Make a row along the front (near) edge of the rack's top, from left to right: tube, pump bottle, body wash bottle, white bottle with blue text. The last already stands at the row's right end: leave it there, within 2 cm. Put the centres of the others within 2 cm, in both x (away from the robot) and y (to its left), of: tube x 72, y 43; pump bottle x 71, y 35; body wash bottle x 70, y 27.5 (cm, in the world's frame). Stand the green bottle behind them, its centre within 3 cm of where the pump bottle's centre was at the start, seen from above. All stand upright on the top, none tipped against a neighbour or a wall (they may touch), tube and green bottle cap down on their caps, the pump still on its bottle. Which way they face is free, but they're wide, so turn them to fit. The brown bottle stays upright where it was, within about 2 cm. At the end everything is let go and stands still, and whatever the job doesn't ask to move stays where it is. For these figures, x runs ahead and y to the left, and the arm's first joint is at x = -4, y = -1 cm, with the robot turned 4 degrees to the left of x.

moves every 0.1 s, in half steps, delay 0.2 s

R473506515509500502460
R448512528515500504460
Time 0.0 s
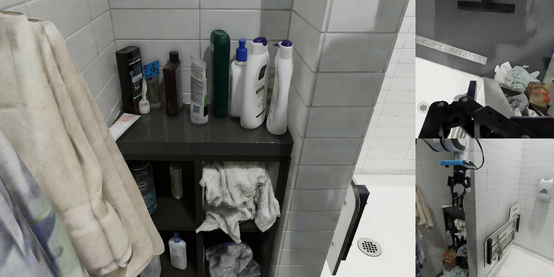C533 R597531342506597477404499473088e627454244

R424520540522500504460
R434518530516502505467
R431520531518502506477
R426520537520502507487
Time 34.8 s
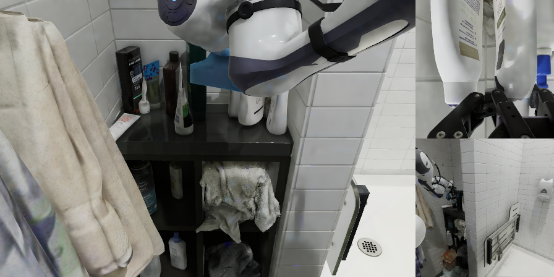C533 R531554424544543579413500549031e577489287

R502500501
hold
hold
R498498503
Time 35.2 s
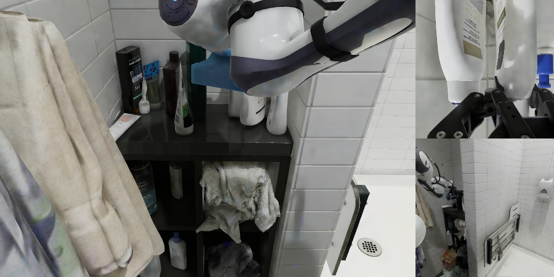C533 R532554424544543579413501549031e577489286

hold
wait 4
R492502484502492501490
R489504469502488501490
R487506457500486503490
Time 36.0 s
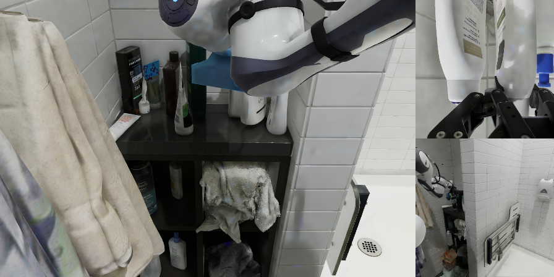C533 R532553424544542579413501548031e577488286

R492506454499486504490
R497504465499490504490
R502506471499492504490
R503510477499494504490
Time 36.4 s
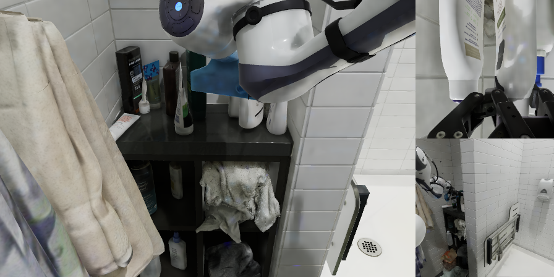C533 R529554420540541582410502543031e578485283

R501512478499494504490
R501516483499496504490
R500516487499496504490
R499518492501498506490
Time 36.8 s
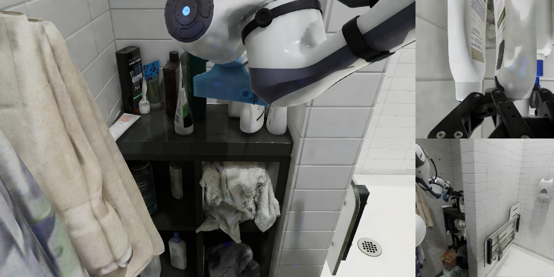C533 R529554416538541583409502540031e580482281

R499516494
R498510499
R497506500
R497502500
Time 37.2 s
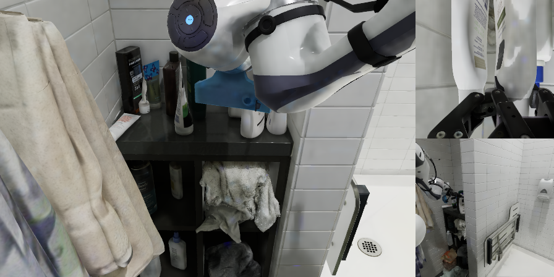C533 R530557414537542583408502540031e580481280

R496500502
R496502502
hold
hold
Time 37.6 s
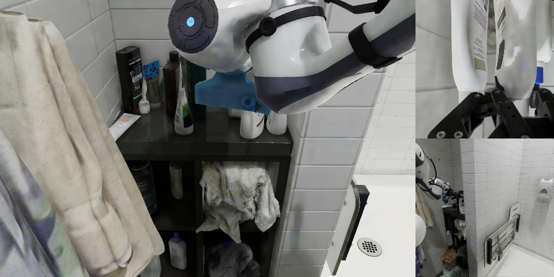C533 R530557414536542583408501540031e580481280

hold
hold
hold
hold
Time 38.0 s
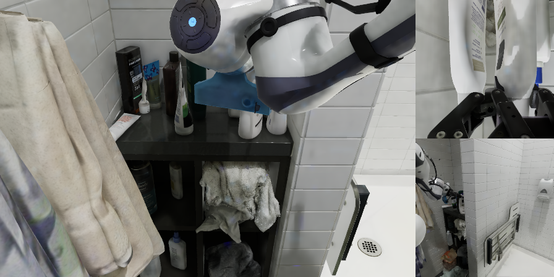C533 R529557415536542583408500539031e580481280

R501498498500498500524
R501498498500500500524
R501498498498500499524
R501504498497500500516
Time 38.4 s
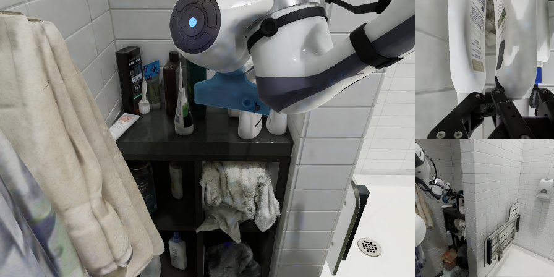C533 R529557415535542584408500539031e580481280

R501514496497500498507
R501518496
R500516497
R497512500
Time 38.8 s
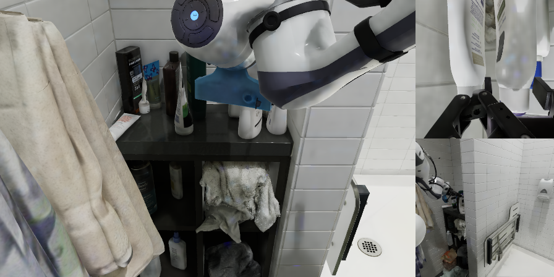C533 R529556415535542584408499539056e581481280

R498508503
R498506503
R498504503
R498504503
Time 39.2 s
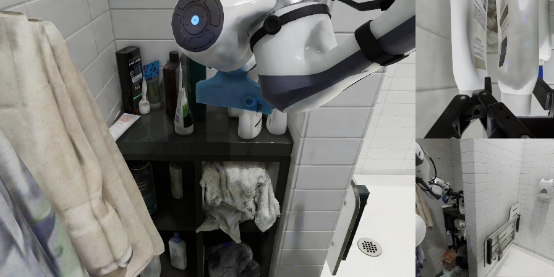C533 R530557414535542584408500539056e581481280

R495470504496500502500
R495436504495498504500
R492422507491496506500
R497420508488496506500
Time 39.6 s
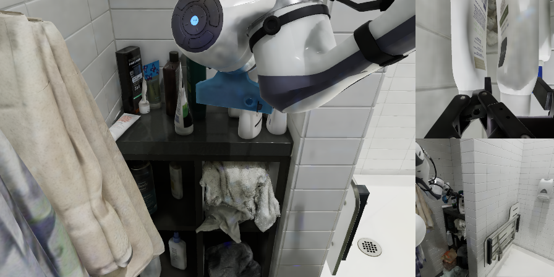C533 R529556414535542584408501538056e581480280

R496436512484496508500
R494454518483494509500
R488474526480492510500
R486488532480490510500
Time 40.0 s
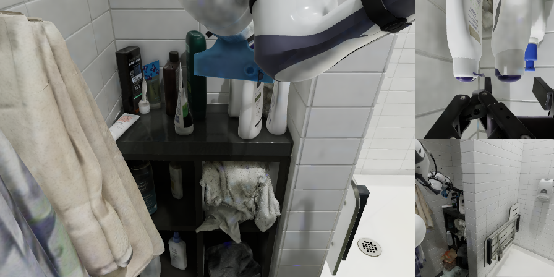C533 R528545416533546582407501536056e584478280

R480504545474488511500
R476516555473488512500
R473522558477488510500
R473526555481490508500
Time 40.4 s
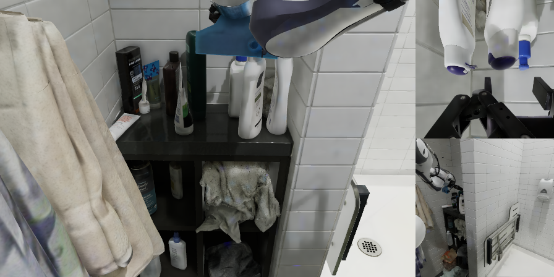C533 R527543420527557578405501532056e586478283

R475528546484492508500
R475526539485494506500
R477522533488494506500
R480516530491496506500
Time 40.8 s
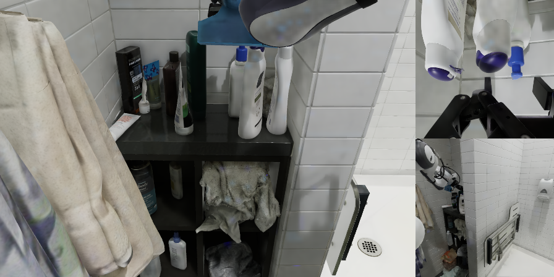C533 R525546426522564573404501527056e587482288

R485512523494498505500
R488514519495498504490
R491516516495498504490
R492518514495498504493
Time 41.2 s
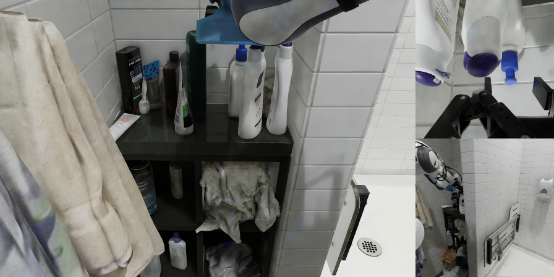C533 R523549429519568571403501524054e586486292

R493514512
R494510511
R494506508
R492504507
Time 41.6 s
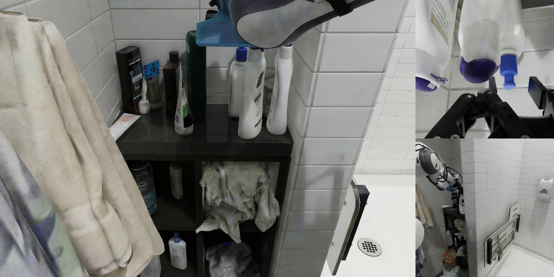C533 R523551430518569570403502524046e586488294

R492502507
R492502507
R495502506
R498502506
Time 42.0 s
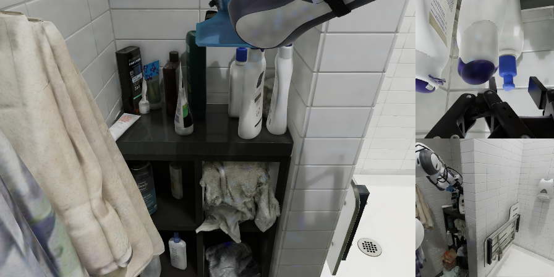C533 R522551431518570570403501523046e586488294

R498502503
hold
hold
hold
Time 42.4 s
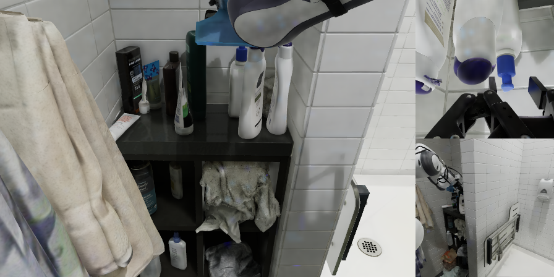C533 R522551432517570569403500523046e586489295

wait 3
R503504502
R505508506
R511526526500502500500
R513540543
R512540544
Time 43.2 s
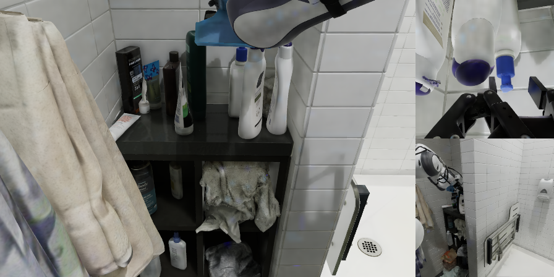C533 R522552432517570569403500523046e585490295

R508540546
R504534541
R500524533
R499516527
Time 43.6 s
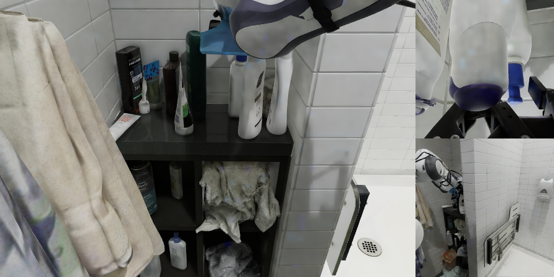C533 R524557436518571569403501524046e585494298

R499512522
R498506516
R497502510
R497500508
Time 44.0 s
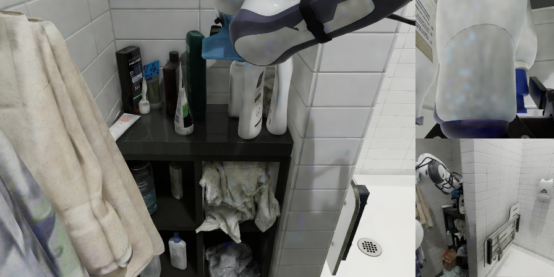C533 R525561441518571569403500524046e585499301

R498498503
hold
hold
R499500502501502498460
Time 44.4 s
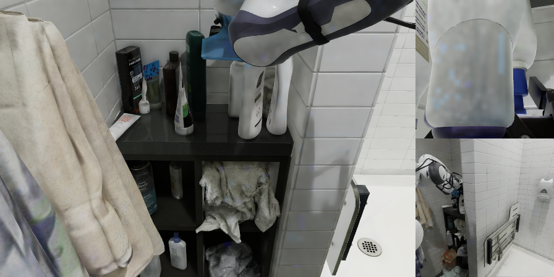C533 R525561441517570569403500524046e584500302

R499500502501502498460
R500500500501502498460
R501500498500502500468
R504500498500502500472
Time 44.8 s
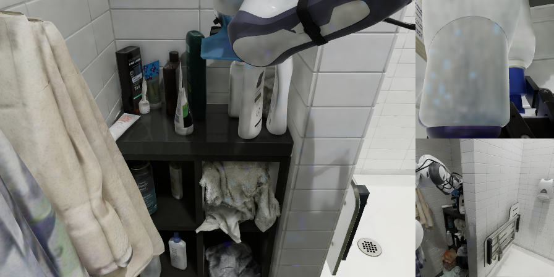C533 R524561442517570569403500524030e584500302

R504500498500502500472
R504500498500502500472
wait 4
R501484488
R500468480
R500468480
R499468482
R504470485
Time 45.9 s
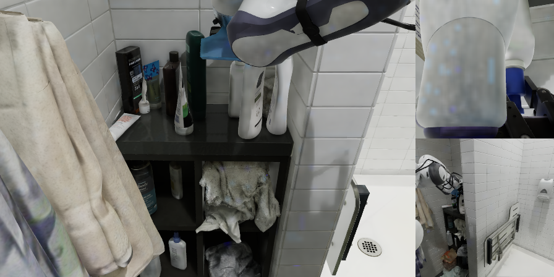C533 R524561442517570569403500524029e584501302

R505470486
R507470488
R507470488
R507474488
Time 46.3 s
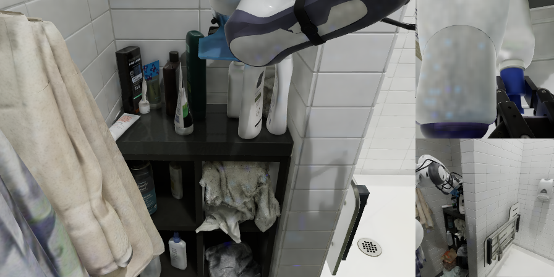C533 R523561441517570569403500524029e584500302

R506482489
R505492494
hold
R502504501
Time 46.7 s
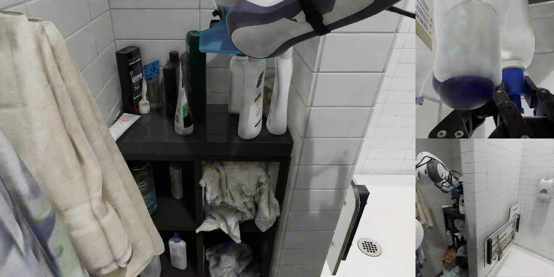C533 R524557439518570569403500525029e584498300

R499504504
R496500505
R495498506
R495498506
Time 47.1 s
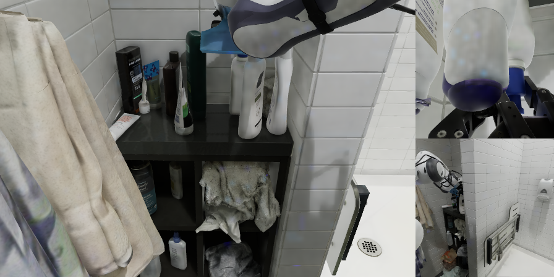C533 R525558439518571568403500525029e585496300

R497498508
R497498508
R497498508
R497498508
R495498506
R496500505
R496502505
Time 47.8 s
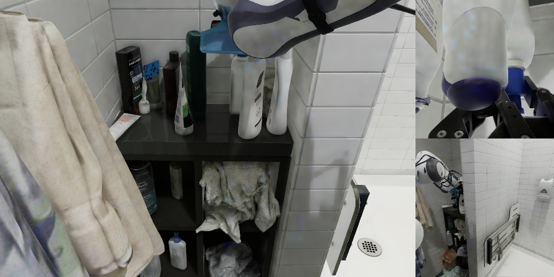C533 R525557439518570569403500525029e585496300

R498504503
R498504503
R498502503
hold
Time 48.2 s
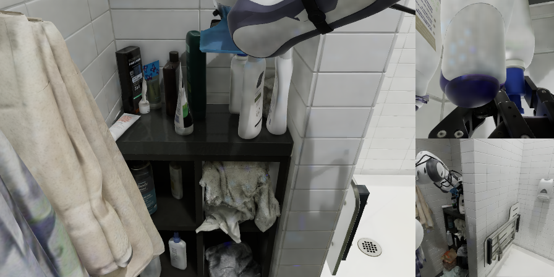C533 R524557439518570569403500525029e585497300

hold
hold
hold
hold
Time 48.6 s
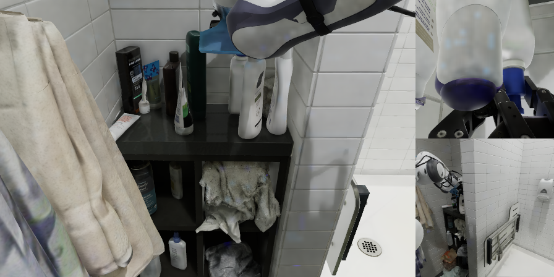C533 R524557439518570569403500525029e584497300

R482488481500494500490
R461476462500490500490
R456472456500488500490
R454474442498488499490
R459476436498490499490
R469492429496492499490
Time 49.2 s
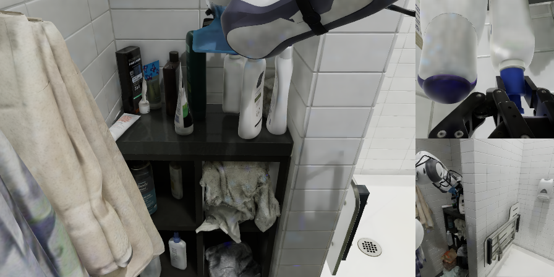C533 R519555437515569571402500522029e583497299

R477504422496496499490
R484516419496496499490
R490520421496496499490
R496520429496496502490
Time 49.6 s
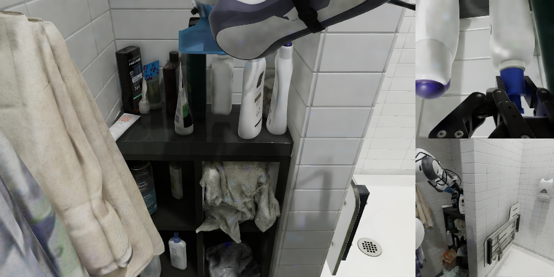C533 R512554430513568572402500518029e582494295

R502514438496496502490
R507510448
R510504457
R511504463
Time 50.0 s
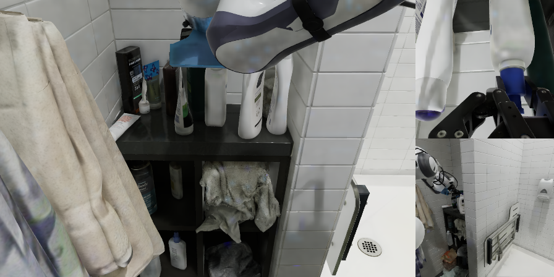C533 R508558423512569571401500516029e581491292

R511506469498496499490
R510510470
R512512471
R510514470
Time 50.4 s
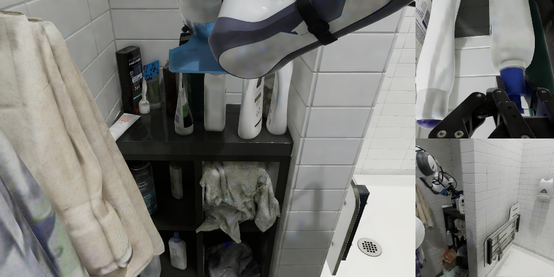C533 R508559421511569571401500516029e581489291

R511506473
R511502476
R511502476
R511502476
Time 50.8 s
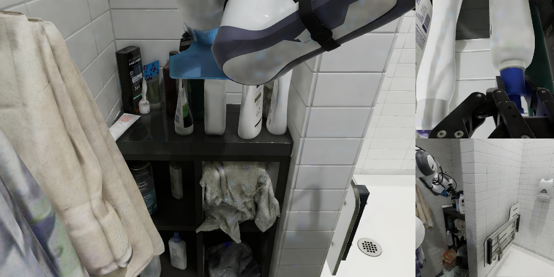C533 R508561420511569572401500515029e581489291

R511502476
R511502476
R511502479
R511502483
R509504489
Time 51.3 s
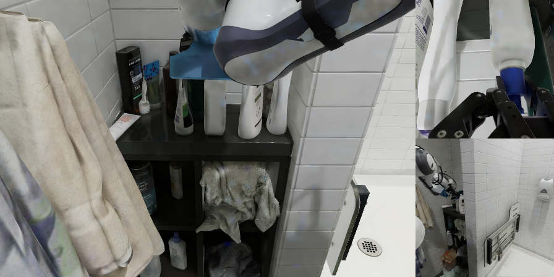C533 R508561419510569572401500515029e582488290

R506504495
hold
hold
R496500505
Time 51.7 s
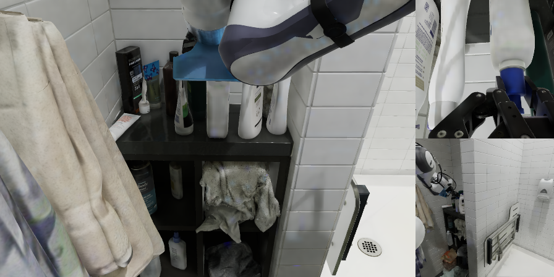C533 R509561416511570571401500515029e582486289

R496500505
R496500505
R496500505
R496500505
R496500505
R496500505
R496500505
R496500505500500500520
R496500505500500500520
R498502503500500500520
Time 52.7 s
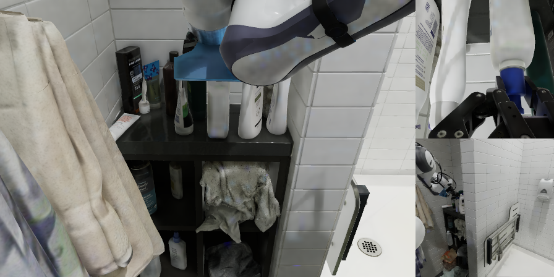C533 R509561416511570571401500515029e583486288

R499508502498500499512
R504516498
R504518498
R504516498
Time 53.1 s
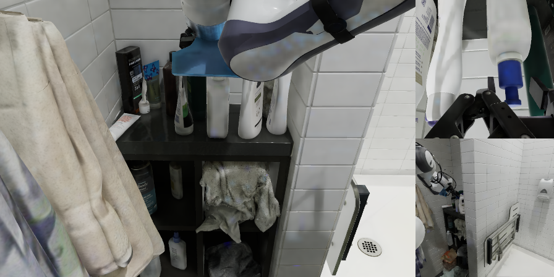C533 R509559417510569572401499514049e583486288

R504510498
R503504500
hold
hold
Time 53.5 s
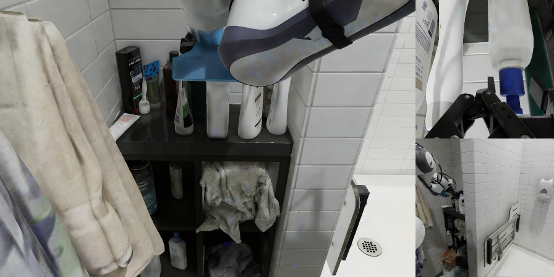C533 R509561417510569571401500514049e582486289

hold
R498472499500492500500
R496448499503486500500
R492432501504480501500
R489426501506476502500
R486436502506474502500
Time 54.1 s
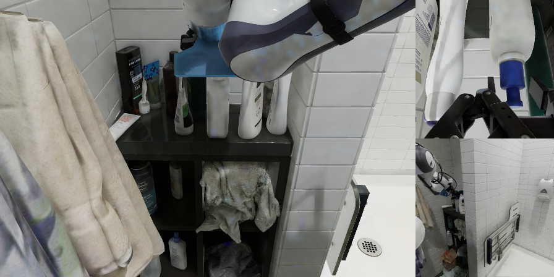C533 R509560418510569572401501513049e583486289

R483448502506472502500
R475462506506470502500
R471472508506470502500
R476482505503476502500
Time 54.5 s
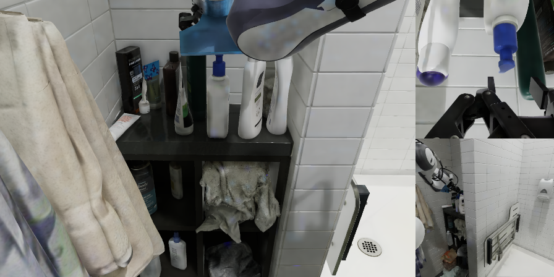C533 R506548421501566575400501500049e585483289

R475486506503478502513
R474488508505480504513
R471488508505482504510
R473492509505484504500
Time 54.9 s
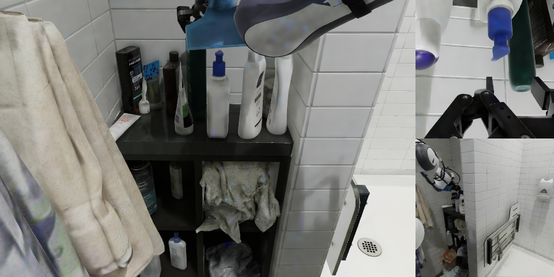C533 R504545423493565576401501490056e587483290

R471494511503484502500
R470496513505484504500
R472496514505484504500
R476498512504486505500
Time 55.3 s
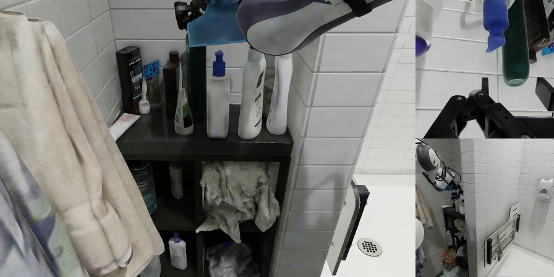C533 R501544424488563577401501484062e588484291

R480500507502490504500
R482502504500492503500
R484502501500494503500
R484502501499494504500
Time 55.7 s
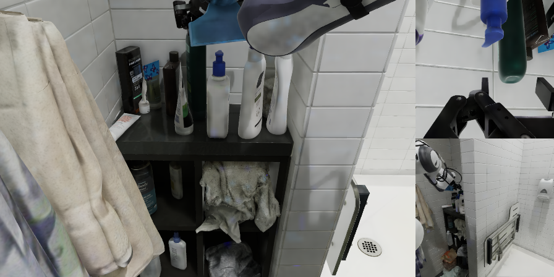C533 R500543426485562577402502479062e588485292

R486502499499496504500
R490502500
R493502500
R496502499
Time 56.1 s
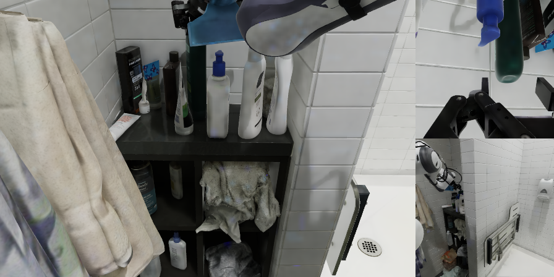C533 R499543426483562577402501478062e588485293

hold
hold
hold
hold
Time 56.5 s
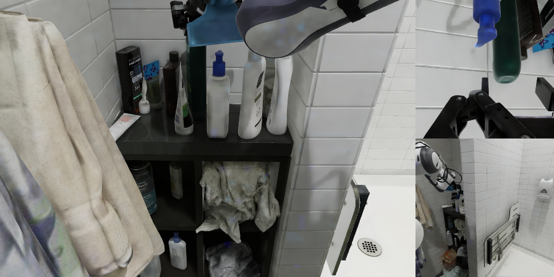C533 R498544426482562576403500477062e588486293

R496518522
R491534541
R490538550
R487542553
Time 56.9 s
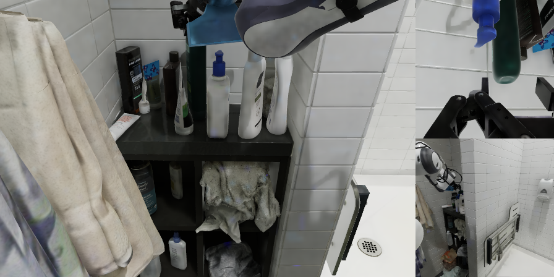C533 R498544427482562576403500477062e587487294

R485536549
R484528543503498500500
R486520535
R488514529
